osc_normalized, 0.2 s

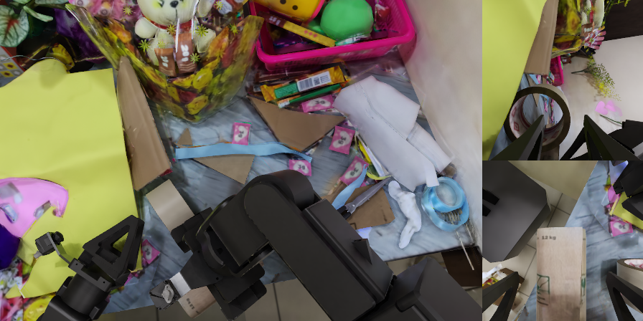R 445 81 79, -24 32 -91, 80 60 0, 94. L 517 197 85, 85 -52 4, -10 -9 99, 42. Camera 420 27 642, 34 1 -94, 1 -100 -1

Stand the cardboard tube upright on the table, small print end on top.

[0.002, -0.003, -0.046, 0.008, 0.006, -0.001, -0.90, 0.000, 0.000, 0.000, 0.000, 0.000, 0.000, 0.16]
